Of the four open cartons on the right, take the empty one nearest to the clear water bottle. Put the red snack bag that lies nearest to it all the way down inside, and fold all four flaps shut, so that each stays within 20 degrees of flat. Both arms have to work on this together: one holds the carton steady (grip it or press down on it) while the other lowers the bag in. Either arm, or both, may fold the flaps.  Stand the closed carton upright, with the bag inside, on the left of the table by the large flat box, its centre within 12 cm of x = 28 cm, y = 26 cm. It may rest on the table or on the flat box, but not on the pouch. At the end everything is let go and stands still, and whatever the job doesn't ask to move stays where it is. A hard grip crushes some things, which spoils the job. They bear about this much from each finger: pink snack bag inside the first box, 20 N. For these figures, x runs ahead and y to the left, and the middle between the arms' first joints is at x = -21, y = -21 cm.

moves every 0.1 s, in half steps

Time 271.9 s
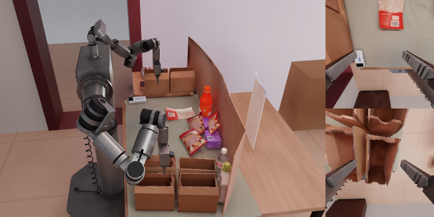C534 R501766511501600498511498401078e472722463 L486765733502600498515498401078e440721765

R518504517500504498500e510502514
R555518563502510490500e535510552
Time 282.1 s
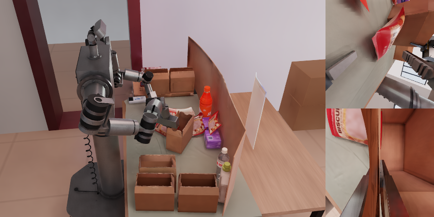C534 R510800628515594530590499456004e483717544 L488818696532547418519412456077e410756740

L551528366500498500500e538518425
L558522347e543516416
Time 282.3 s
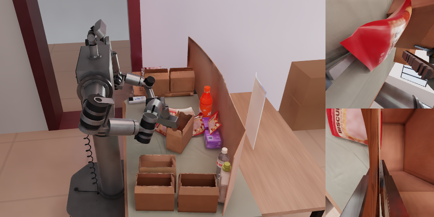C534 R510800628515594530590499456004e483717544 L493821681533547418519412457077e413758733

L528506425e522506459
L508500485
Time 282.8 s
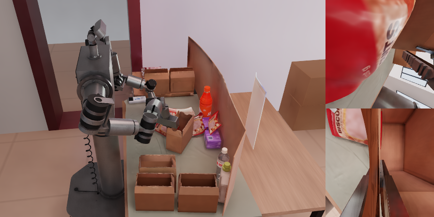C534 R510800628515594530590499456004e483717544 L496822675533547418519412457077e415758729

L500500500500500500460
L500500500500500500460
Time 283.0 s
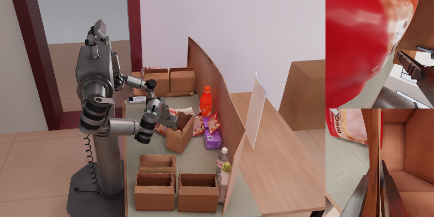C534 R510801628515594530590499456004e483717544 L495822675533547418519412457050e415758729

L500500500500500500460
L500500500500500500460
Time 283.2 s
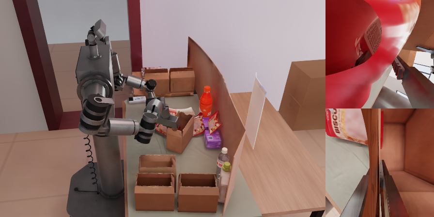C534 R510801627515594530590499456004e483717544 L495822675533547418519412457032e415758729

L500500500500500500469
L500500500500500500470
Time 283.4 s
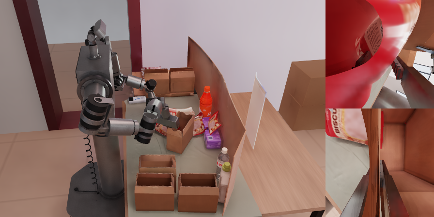C534 R510801627515594530590499456004e483717544 L495822675533547418519412457031e415758730

L500500500500500500470
L500500500500500500470
L493468509509514495490
L487434520516526488490
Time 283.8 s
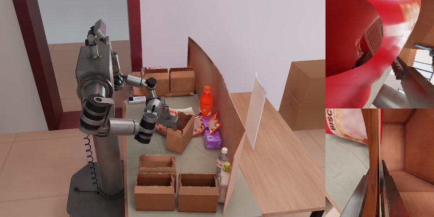C534 R510801627515594530590499456004e483717544 L495817677529550418514413452031e415758732

L485426522518530487490
L485428518518530489490
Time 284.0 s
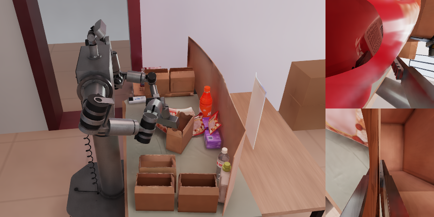C534 R510801627515594530590499456004e483717544 L493809679522554419504416446031e416756736

L490432513518530489490
L492430511520530487490
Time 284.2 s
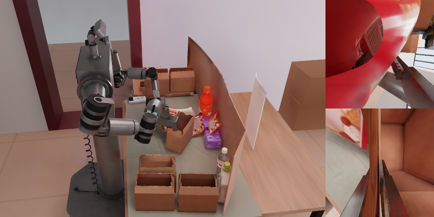C534 R510801627515594530590499456004e483717544 L492801680516558420494420440031e418754740

L495430507520530487490
L497436506518530489490
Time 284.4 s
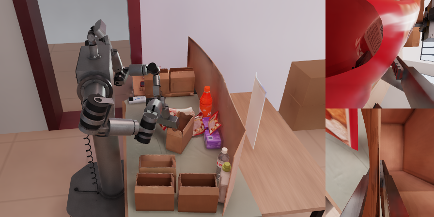C534 R510801627515594530590499456004e483717544 L492794681509563423483425436031e423751743

L500438502518530487490
L500436498518530487490
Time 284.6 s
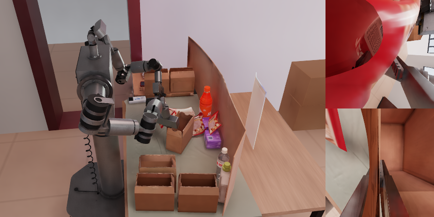C534 R510801627515594530590499456004e483717544 L492787681504568427472431434031e428748745

L501436496518530487490
L503438496518530487490
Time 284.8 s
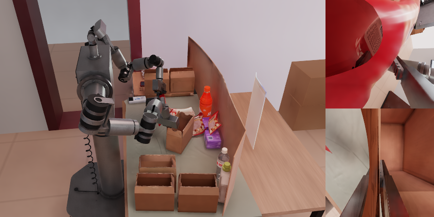C534 R510801627515594530590499456004e483717544 L492780680499573432461437433031e434744745

L505440495518530487490
L505442491520530489490
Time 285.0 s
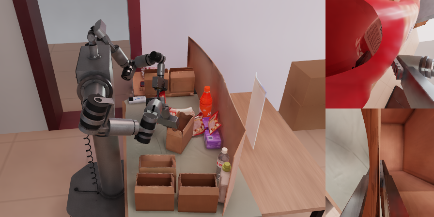C534 R510801627515594530590499456004e483717544 L492774680495578438451444433031e441739745

L504444488520530489490
L506446489518530487490
